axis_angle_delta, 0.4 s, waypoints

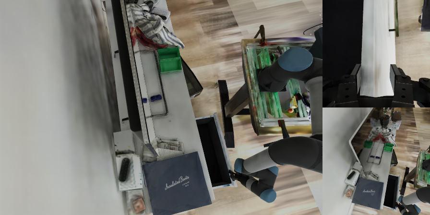R 129 479 247, 30 -44 -85, -95 -16 -26, 36. Camera 621 479 1615, -1 -32 -95, -100 1 1

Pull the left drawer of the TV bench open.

position: -7.3 -1.1 0.4; rotation: -0.11 0.99 0.00 6.1; gripper: 3.6
